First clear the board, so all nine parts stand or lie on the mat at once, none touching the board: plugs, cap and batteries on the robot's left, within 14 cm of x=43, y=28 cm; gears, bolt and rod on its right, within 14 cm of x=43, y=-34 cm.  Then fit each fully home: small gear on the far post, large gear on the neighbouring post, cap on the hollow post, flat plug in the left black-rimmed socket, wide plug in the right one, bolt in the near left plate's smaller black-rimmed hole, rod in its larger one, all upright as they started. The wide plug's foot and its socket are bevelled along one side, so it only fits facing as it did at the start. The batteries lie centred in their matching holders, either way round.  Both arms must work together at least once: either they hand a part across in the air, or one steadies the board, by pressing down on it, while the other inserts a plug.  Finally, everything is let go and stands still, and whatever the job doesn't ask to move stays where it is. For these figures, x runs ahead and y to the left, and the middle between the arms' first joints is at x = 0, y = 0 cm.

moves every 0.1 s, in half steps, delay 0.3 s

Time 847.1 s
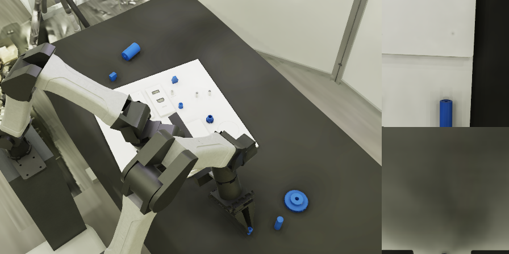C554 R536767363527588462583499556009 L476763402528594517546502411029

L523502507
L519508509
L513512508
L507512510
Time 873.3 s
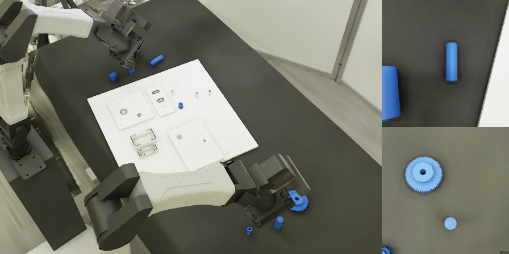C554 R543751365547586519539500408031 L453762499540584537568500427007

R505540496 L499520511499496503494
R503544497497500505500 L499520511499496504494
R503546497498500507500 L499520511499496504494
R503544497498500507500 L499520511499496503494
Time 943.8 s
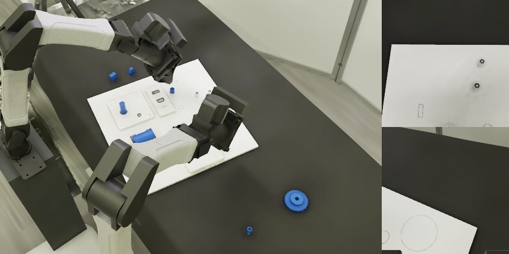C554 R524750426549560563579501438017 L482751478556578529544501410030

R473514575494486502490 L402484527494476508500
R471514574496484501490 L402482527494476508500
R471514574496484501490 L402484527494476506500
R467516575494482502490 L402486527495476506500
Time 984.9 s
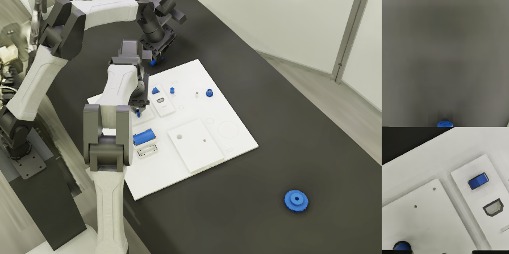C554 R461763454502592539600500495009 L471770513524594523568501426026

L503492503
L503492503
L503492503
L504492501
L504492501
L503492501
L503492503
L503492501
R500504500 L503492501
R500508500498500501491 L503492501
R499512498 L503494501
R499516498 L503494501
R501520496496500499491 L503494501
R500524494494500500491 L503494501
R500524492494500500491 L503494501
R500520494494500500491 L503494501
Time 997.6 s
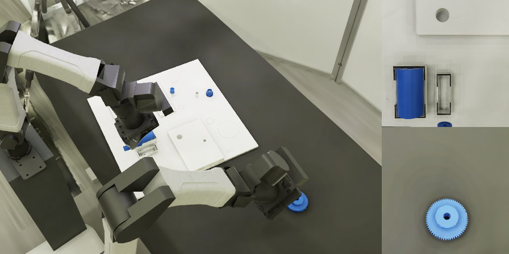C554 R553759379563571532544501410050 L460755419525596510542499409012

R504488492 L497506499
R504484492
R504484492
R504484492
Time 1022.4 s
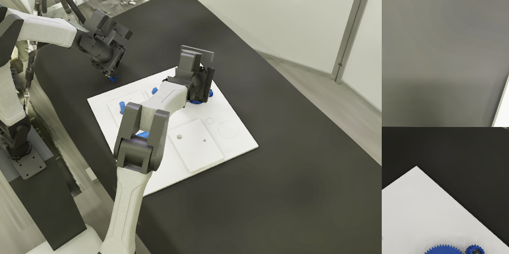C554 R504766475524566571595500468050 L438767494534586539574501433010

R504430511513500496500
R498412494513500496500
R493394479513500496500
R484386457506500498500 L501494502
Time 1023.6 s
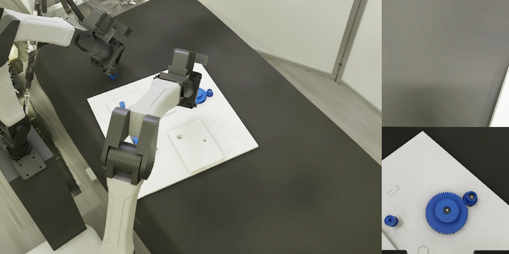C554 R496758456520578559595500469007 L439764494536584541574501433010

R466438433489494504500 L505448503
R477436459 L508456506505500496491
R477438461498494501500 L522456489503506497491
R473444448494494502500 L531456471499512503491
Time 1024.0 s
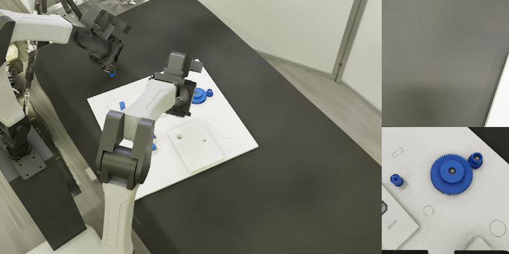C554 R491758445516586549595500470000 L438760494536584540574501433010

R464448432488494502500 L544446461499516503491
R474444458496494501500 L540454475504512499491
R477444459498494501500 L545472469502514499491
R476448451494494500500 L549492455499516503491
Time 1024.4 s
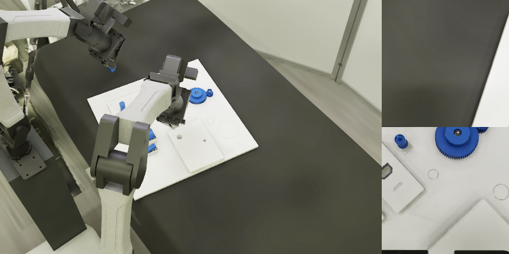C554 R487757434512592538596500471000 L441753491536585538572501430010

R469452434488494502500 L561500441495520506491
R478452457496494501500 L551506455495516506491
R478458457498496501500 L549516457494514508491
R477464448494496500500 L551522450493516511491
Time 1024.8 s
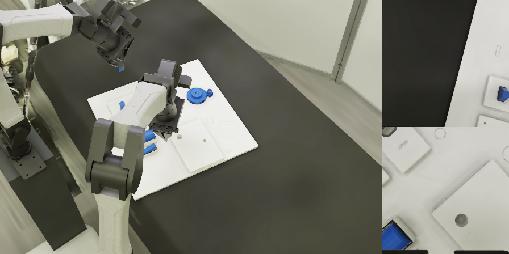C554 R481756424508596527596500473000 L449746485541584535564501423010

R469470434488494502500 L561524441493520511491
R478468457494496502500 L549522455495514510491
R486492475502498499500 L544532461497512509491
R494510487506498498500 L540540462497510509491
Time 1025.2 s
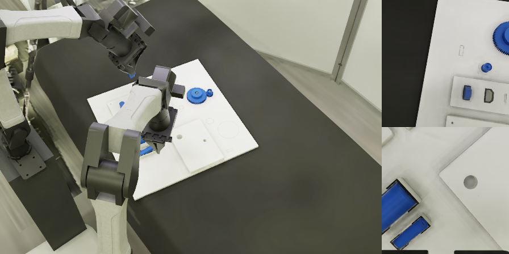C554 R477757413505599516597500475000 L458745476543586528554500416010

R493520490506498498500 L538546461497512509491
R495512497506498498500 L532542469497508509491
R500506506508500498500 L523540486498504507491
R502504512510500497500 L516540497
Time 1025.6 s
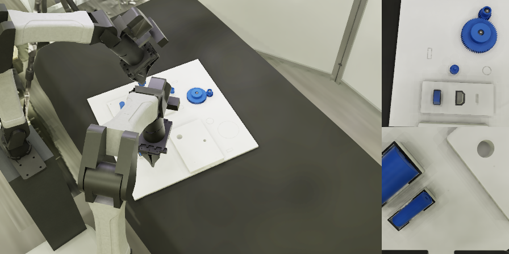C554 R474762406503600509597499477000 L465747469543587522546500411010

R504504513510500497500 L508542500
R502504512508500500500 L503544497
R502502512506500500500 L496548495498498507491
R504498511 L491550492497498509491
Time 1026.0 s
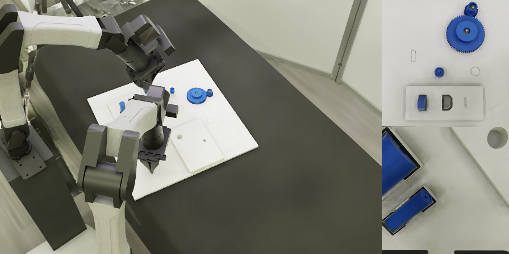C554 R473767405503599510597499477000 L469750467543588520543500409010

R504500511 L486552490495498512491
R504502511 L484552488496498514491
R504506511 L484550490496498514491
R504500511 L484550490496498514491
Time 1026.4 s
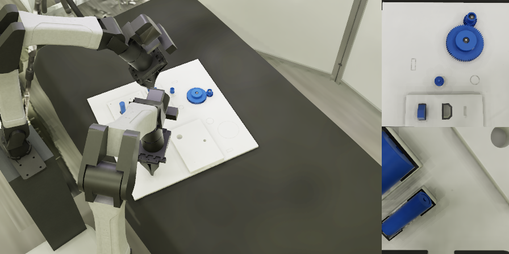C554 R473769405503599511597499477000 L470750468546586521543500409010

R504498511 L484550490495498512491
R506498511 L486542490497498511491
R506498511 L492522494500498506491
R504498511 L500504500
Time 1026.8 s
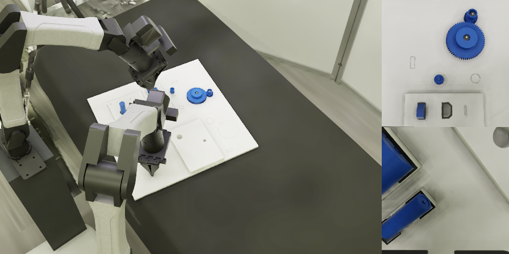C554 R473770405503599511597499477000 L470752467544587521543500410010

R504498511
R504498511
R504498511
R504498511
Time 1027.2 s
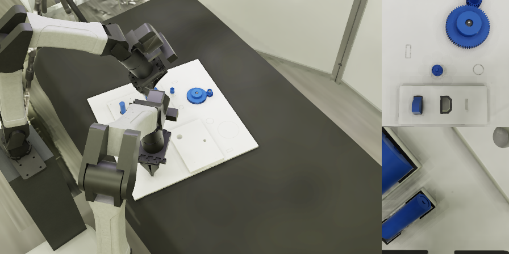C554 R473770405503599511597499477000 L469756466541589520543501410010

R504498511
R504498511
R504498511
R504498511
R504498511
R501502504500500500500 L516500505
R500506500498500501500 L531500511
R499506498 L533498513
R499510498496500501500 L538496515
R499512498 L538494513
R499514498 L538498513
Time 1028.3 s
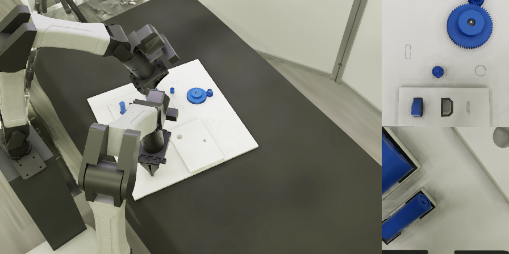C554 R473770405503599511597499477000 L469758467539590520543501410010

R499514496 L531496511
R499516496494500502500 L526494509
R498518494494500502500 L525494507502500493491
R498520494492500502500 L523498507502500493491
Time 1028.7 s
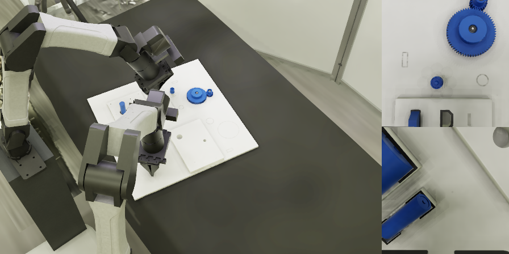C554 R473770405503599511597499477000 L472761468538590520543501410010

R498520494492500502500 L518502505
R500524492490500503500 L513502502
R498528492490500501500 L509502501
R498528492490500501500 L509500501
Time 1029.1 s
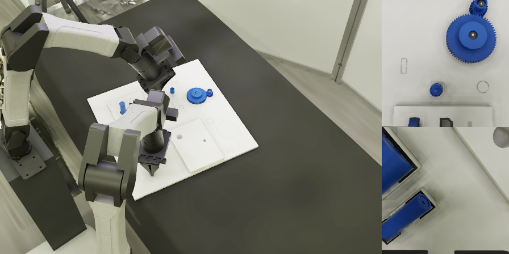C554 R473770405503599511597499477000 L474761469540589520544501410010

R498528492490500503500 L508500500
R498528492490500503500 L508500500
R497528490490500503500 L508500500
R497528490490500501500 L506498500
R499528490490500501500 L509496501
R497528490490500503500 L509492501
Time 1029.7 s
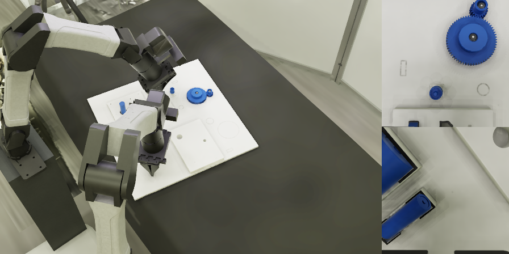C554 R473770405503599511597499477000 L474762469540589520544501410010

R497528490490500503500 L509492501
R497528490490500503500 L507492502
R499528490490500501500 L504494501
R497528490490500501500 L503496501
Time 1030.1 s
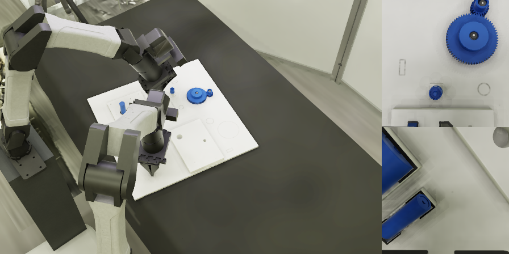C554 R473770405503599511597499477000 L474762469540589520544501410010

R497528490490500503500
R498528492490500503500 L503496501
R497528490490500503500
R497528490490500503500
R499528490490500501500
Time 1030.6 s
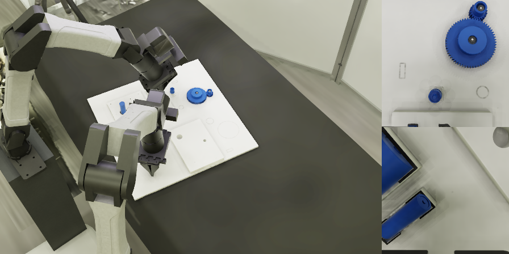C554 R473770405503599511597499477000 L475762469541589521544501410010

R499528490490500501500
R498528492490500503500 L499500498
R498528492490500503500 L499500498498498501491
R497528490490500503500
R497528490490500501500
R498528492490500501500
R499528490490500503500 L497502499
R497528490490500503500
R497528490490500503500
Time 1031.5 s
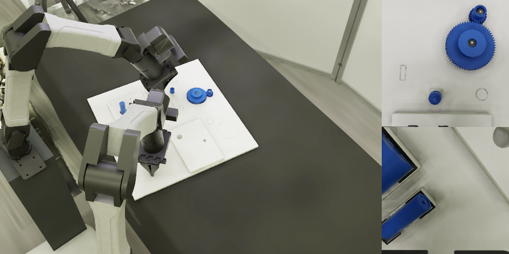C554 R473770405503599511597499477000 L476761469541589521544501410010

R497528490490500501500
R497528490490500501500
R497528490490500503500
R497528490490500503500
R498528492490500503500
R497528490490500501500
R498528492490500501500
R497528490490500503500
R497528490490500503500
R497528490490500503500
R498528492490500501500
R499528490490500501500 L498504501
R498528492490500503500 L497508499499500503491
R497528490490500503500 L497512499
R498528492490500503500 L497516499499500504491
R497528490490500501500 L497510499
R498528492490500501500 L498506501
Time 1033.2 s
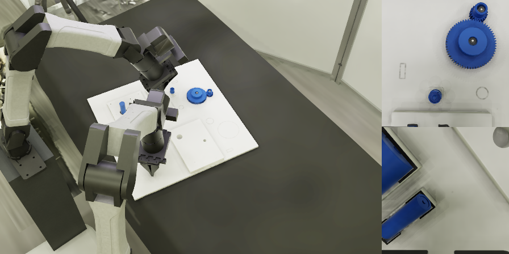C554 R473770405503599511597499477000 L475762469540589520544500410010

R497528490490500503500 L499504498
R498528492490500503500 L499504498
R498528492490500503500 L499504498
R498528492490500503500 L499504498
R499528490490500501500 L499504498
R499528490490500501500 L499504498
R498528492490500503500 L499504498
R498528492490500503500 L499504498
R497528490490500503500 L499504498
R497528490490500501500 L499504498
R500528492490500501500 L497504499
R498528492490500503500 L500504500
R498528492490500503500 L502504499
R498528492490500503500 L503504501499500498491
R497528490490500501500 L503504501
R498528492490500501500 L504504501
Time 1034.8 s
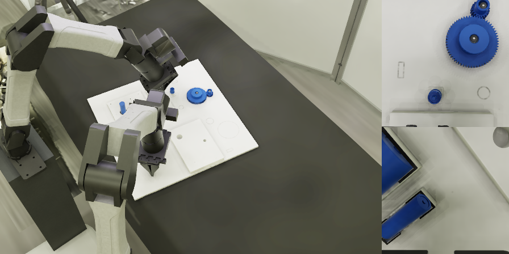C554 R473770405503599511597499477000 L475763469539590520544501410010

R497528490490500503500 L503504503
R498528492490500503500 L506504505501500497491
R497528490490500503500 L506504505
R498528492490500501500 L506504505501498497491
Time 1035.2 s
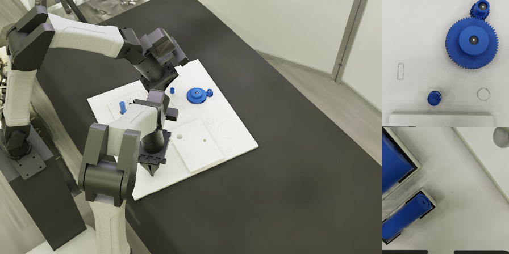C554 R473770405503599511597499477000 L476763469539590520544501410010

R500528492490500501500 L505504503
R497528490490500503500 L505504503501500496491
R498528492490500503500 L505504503
R497528490490500503500
